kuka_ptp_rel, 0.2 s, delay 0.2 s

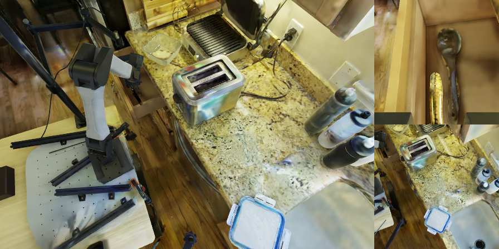R joints 47 120 59 3 -32 -28, 230 350 -49, -7 69 -72, 99 -4 -14, 14. Camera 156 -398 826, 22 40 -89, 88 -48 0

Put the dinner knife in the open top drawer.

PTP_REL {A1 0.18, A2 6.79, A3 1.05, A4 9.88, A5 3.76, A6 -4.74}
GRIP(0.0)
